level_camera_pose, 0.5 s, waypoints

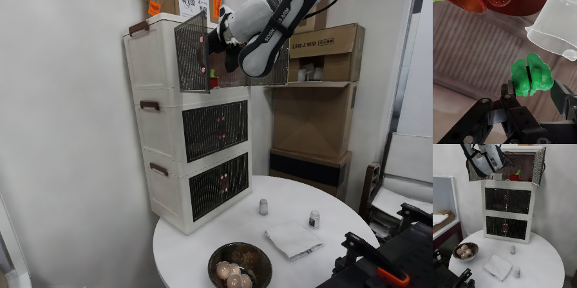R -80 -87 846, -70 29 65, -52 42 -74, 45. Camera 612, -2 29 96, 100 5 0
R480478462430529565448542426045

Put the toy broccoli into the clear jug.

R470483464429534562439517422005
